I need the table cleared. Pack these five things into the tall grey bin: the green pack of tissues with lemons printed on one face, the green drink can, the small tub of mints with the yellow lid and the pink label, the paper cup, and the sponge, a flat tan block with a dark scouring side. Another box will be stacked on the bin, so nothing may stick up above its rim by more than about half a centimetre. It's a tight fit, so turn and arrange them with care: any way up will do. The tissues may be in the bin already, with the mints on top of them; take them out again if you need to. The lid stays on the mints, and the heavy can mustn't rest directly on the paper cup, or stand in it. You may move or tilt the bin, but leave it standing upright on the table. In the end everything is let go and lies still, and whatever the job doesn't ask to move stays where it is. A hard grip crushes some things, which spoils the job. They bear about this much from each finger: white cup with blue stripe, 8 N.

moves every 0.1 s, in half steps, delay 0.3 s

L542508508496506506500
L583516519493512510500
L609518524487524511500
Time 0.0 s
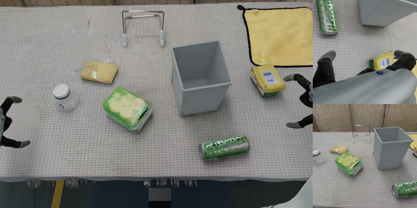C564 R587665337452580537497456590105e621591266 L409671327544576548484454587101e382603251

L605518526483530517500
L605516528483530519500
L603516528485526519500
L607516528485526515500
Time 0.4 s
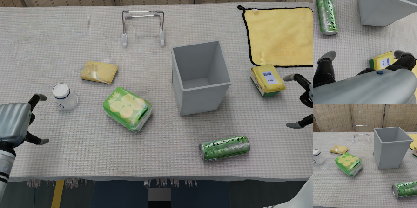C564 R587665337452580537497456590105e621591266 L425674330540584537500459591101e383605258

L609516528485526515500
L606516530485526517500
L608516530485524515500
L608514532485526517500
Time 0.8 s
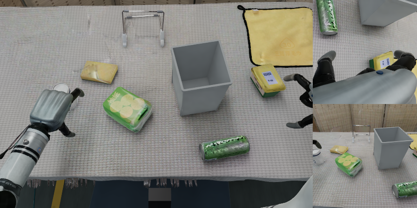C564 R587665337452580537497456590105e621591266 L445679336531593520523472593101e387604273

L610514530483528519500
L593512529485524517500
L581510525489520513500
L555508519493514510500
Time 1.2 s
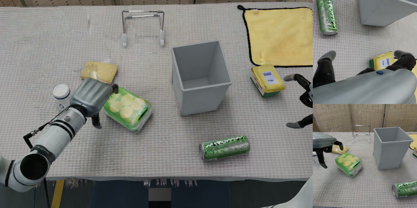C564 R587665337452580537497456590105e621591266 L466683343519598504543488590101e399602292

L541506512496510506500
L518504505498504504500
L508500500
hold
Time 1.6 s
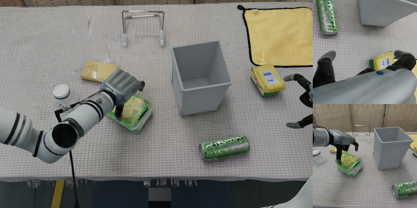C564 R587665337452580537497456590105e621591266 L480685347510599495554499584101e412597305

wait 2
L500524498
L498542498
L494540494
L498532496
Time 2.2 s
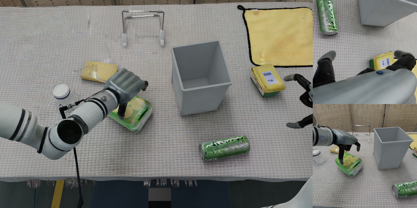C564 R587665337452580537497456590105e621591266 L481686348509599495555499583101e414598306

L500530498
L500528496
L500522498
L500516498
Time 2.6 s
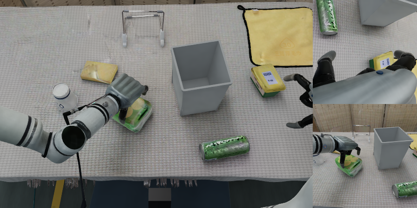C564 R587665337452580537497456590105e621591266 L481693348509599495555499583101e415603305

L500516498
L500516498
L500516496
L500516496
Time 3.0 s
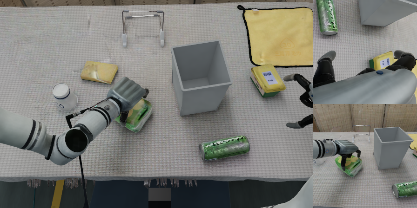C564 R587665337452580537497456590105e621591266 L481697348509599495555499584101e415606304

L498510498
L498504498
L498502500500500500465
L498502500500500500465
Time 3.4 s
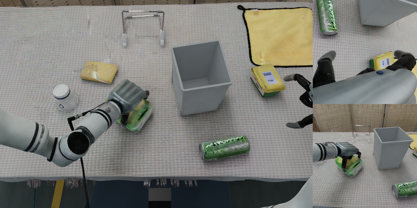C564 R587665337452580537497456590105e621591266 L481699347509599495555500583101e416609304

L498502500500500500485
L498502498498500500485
L498502498498500500485
hold
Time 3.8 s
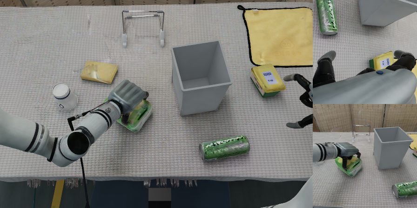C564 R587665337452580537497456590105e621591266 L481699347509599495555499583085e416609304

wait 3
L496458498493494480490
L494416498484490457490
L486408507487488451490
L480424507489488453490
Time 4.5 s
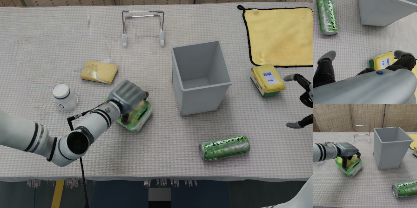C564 R587665337452580537497456590105e621591266 L481697346516598490553500585085e411607301

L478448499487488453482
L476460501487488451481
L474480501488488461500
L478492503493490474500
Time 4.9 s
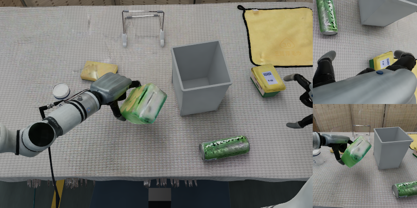C564 R587665337452580537497456590105e621591266 L479683345548586482545493589078e398604290

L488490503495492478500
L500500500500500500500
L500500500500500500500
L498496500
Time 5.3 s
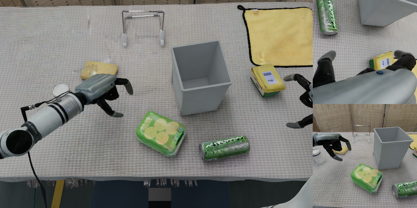C564 R587665337452580537497456590105e621591266 L476679344571567479535491593064e390617270

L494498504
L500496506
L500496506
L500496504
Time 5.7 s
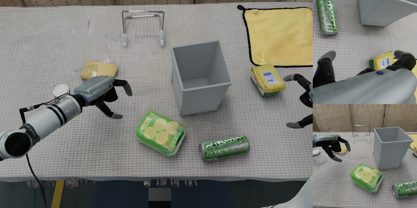C564 R587665337452580537497456590105e621591266 L475680344572566479535493594064e391621266

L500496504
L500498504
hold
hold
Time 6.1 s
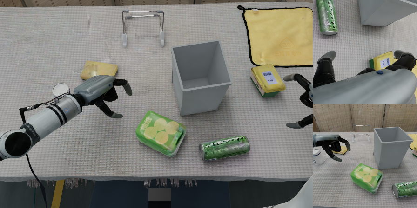C564 R587665337452580537497456590105e621591266 L475679344572566479534492594064e391621266

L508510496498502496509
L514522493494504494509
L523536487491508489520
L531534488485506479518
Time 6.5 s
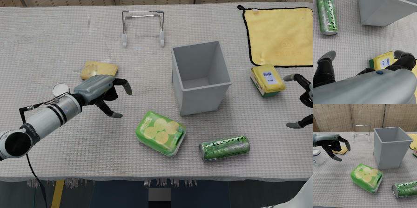C564 R587665337452580537497456590105e621591266 L476680344572566479535492593065e394625264

L537542484483508479523
L539548482481510479517
L533538484485510481509
L523524489489506485500
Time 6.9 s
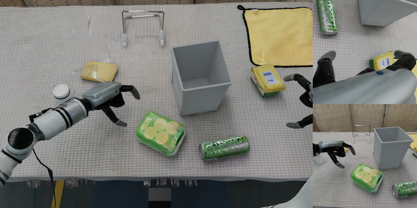C564 R587665337452580537497456590105e621591266 L480688342574560471540495591086e404639258

L512510497494502494500e505500512
L504502500e494494508
L500500500
hold
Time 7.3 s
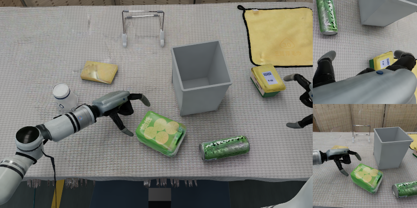C564 R587665337452580537497456590105e621591266 L485695339578549461545498589096e412644261

hold
hold
L508514494
L516522493
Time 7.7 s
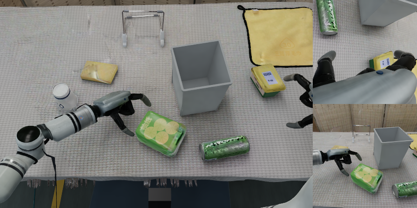C564 R587665337452580537497456590105e621591266 L486695339578549461545498589096e412644262

L519522491
L514520493
L512516495
L508508496e492494508
L506508496e490492507
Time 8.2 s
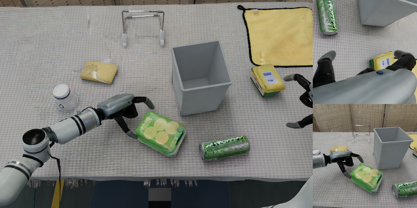C564 R587665337452580537497456590105e621591266 L488699338578549461546498589096e414645261

L504514496
L506512496
L510510495
L508508496
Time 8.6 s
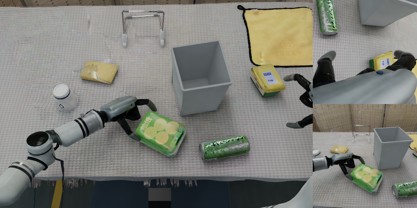C564 R587665337452580537497456590105e621591266 L490701337578549461545498589096e415645262

L504502498e496496506
Le492494506
L498502500500500500466
L500502500500500500466
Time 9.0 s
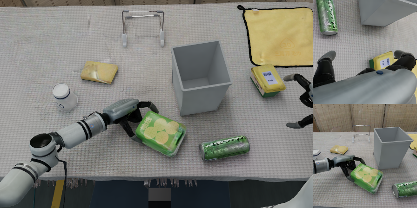C564 R587665337452580537497456590105e621591266 L491703336578549461545498589096e416646262

L500500500500500500487
L500500500500500500489
L500500500500500500489
L500500500500500500489
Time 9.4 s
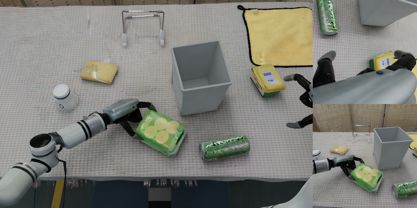C564 R587665337452580537497456590105e621591266 L491703336578549461545498589081e414645263

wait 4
L473480513
L447460525
L446460529499492510490
L459470524499484522490
L471474512498482532490
L471472512498480536490
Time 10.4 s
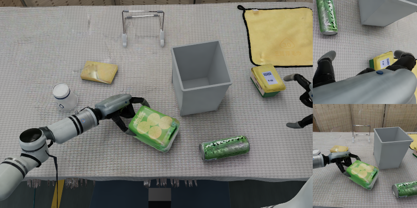C564 R587665337452580537497456590105e621591266 L485698340578549462544500590081e409640266

L471470508500482540490
L465472512496480540490
L467472514494480538490e553378599
L475468515494480536490
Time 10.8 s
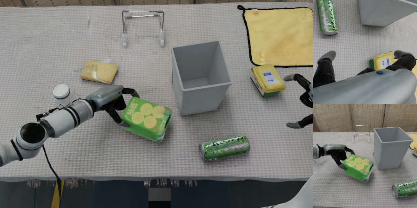C564 R587665337452580537497456590105e621591266 L479692343572563471529511595081e397618279

L479468515494480536490
L479468517494482536490
L479470519494484538490
L481470519496486538490
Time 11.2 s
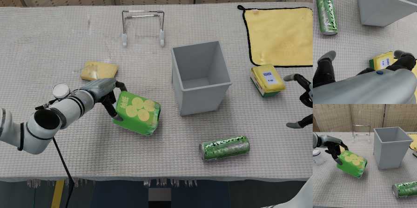C564 R587665337452580537497456590105e621591266 L473686346556580478509521597081e407591301

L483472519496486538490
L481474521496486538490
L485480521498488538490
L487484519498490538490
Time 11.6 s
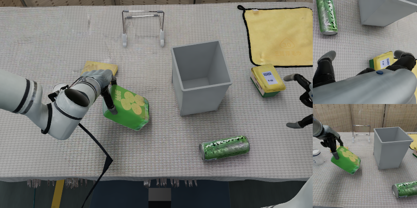C564 R587665337452580537497456590105e621591266 L467680349531593478489526596081e429576310

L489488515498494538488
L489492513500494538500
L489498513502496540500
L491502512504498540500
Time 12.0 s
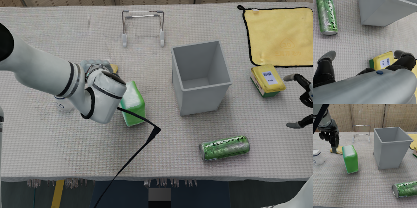C564 R587665337452580537497456590105e621591266 L463677353508597478476524594065e445573311

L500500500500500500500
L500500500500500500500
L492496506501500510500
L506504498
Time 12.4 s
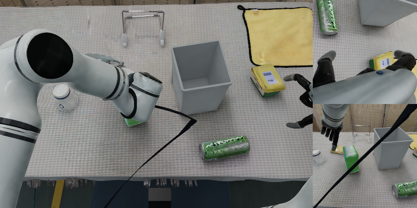C564 R587665337452580537497456590105e621591266 L461676355485596478470516594064e460578311

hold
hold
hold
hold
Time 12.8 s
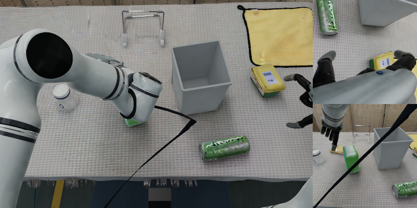C564 R587665337452580537497456590105e621591266 L461675355483596479470515594064e459577311

L506498502504520498500
L510494505506542496500
L514492503506552498506
L518490505508552498506
L526490501506552500508
L528490500506550500508
L534494498508550498510
